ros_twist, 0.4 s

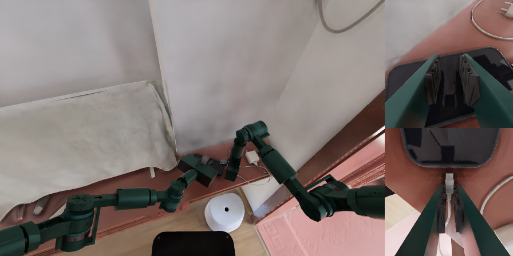R 422 -182 20, 1 -3 -100, 94 -34 2, 10. L 470 -76 37, 65 -43 -63, -57 -82 -3, 23. Base. Camera 63 -3 832, 61 0 -79, -1 -100 -1

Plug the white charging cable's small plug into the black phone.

right_twist: {linear: {x: -0.001, y: -0.002, z: -0.001}, angular: {x: 0.01, y: -0.01, z: 0.00}}
right_gripper: {position: 0.000}
left_twist: {linear: {x: -0.001, y: 0.000, z: 0.002}, angular: {x: 0.00, y: 0.01, z: 0.00}}
left_gripper: {position: 0.021}
cmd_vel: {linear: {x: 0.000, y: 0.000}, angular: {z: -0.006}}
